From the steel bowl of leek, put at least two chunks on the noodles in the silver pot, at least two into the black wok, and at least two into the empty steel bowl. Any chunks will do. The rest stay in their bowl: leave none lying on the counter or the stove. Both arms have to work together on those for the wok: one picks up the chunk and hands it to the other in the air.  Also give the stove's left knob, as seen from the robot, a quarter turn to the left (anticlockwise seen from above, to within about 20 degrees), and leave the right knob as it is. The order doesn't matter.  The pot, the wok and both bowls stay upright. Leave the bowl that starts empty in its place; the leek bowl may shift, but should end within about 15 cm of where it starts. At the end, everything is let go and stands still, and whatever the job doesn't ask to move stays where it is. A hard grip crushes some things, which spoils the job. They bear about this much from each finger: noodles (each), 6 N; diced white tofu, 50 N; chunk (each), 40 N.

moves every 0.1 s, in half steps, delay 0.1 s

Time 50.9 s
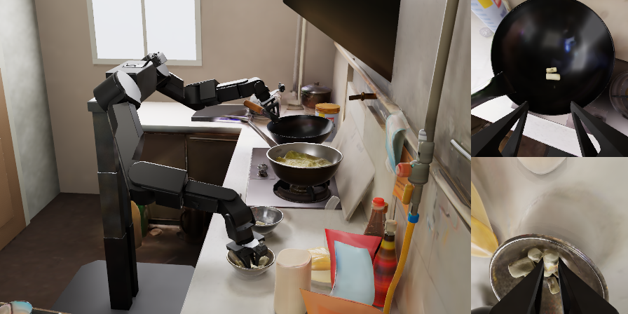C520 R512707565524597494416517448019e431636579 L547655814552584512522501402068e448628827

R502498502500498500492
R500500500500500500495
R502498500500500500506
hold
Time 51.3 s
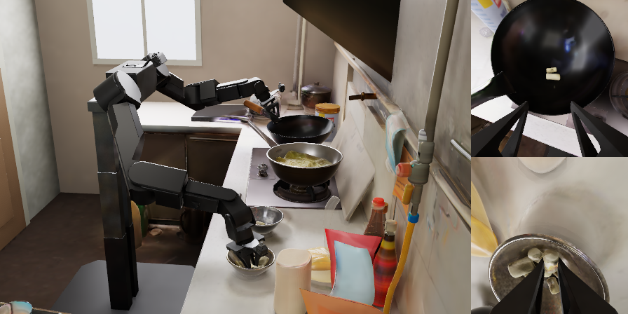C520 R512707565524597494417517448019e431636579 L547655814552584512522501402068e448628827

hold
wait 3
R500486500
R498472502498498500500
R500450502496492496500
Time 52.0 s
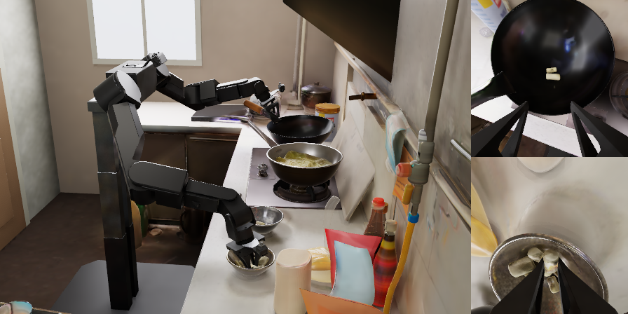C520 R512706566522597495416517448019e430635578 L547655814552584512522501402068e448628827

R502432502493484493500
R500418496489478491500
R498414504487474491500
R505420534487470493500
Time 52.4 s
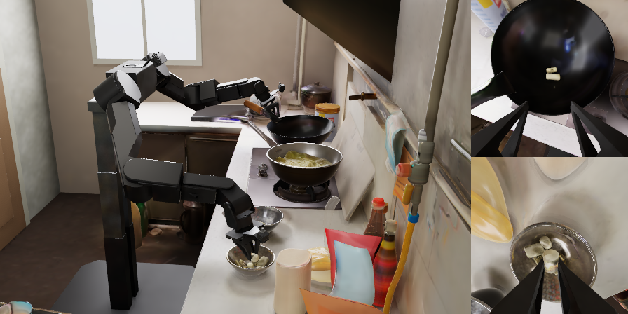C520 R512693569527596494425517436019e428630575 L547655814552584512522501402068e448628827

R511426553487466493500
R516442583490466497500
R514456595490470503500
R518472617492474505500e542508522
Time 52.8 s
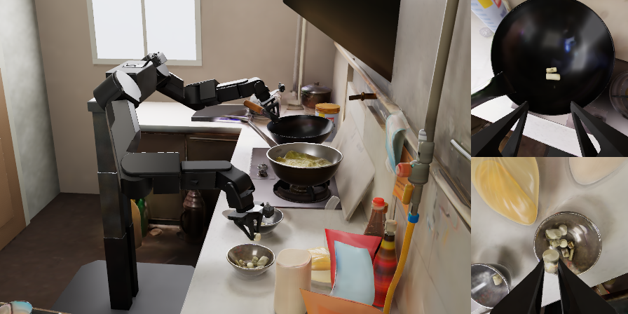C520 R514684582526596491438510422019e431628575 L547655814552584512522501402068e448628827

R526484636495476507500e560518534
R528500662501472508500
R527498652497472508500
R521506625497478506500
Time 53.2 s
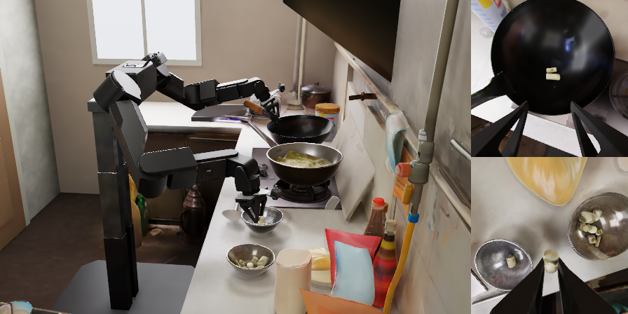C520 R519684609520598493449504414019e443630582 L547655814552584512522501402068e448628827

R519522613497482506500
R511544593497486506500
R510556575499488506500
R506568540498494504500e524524536
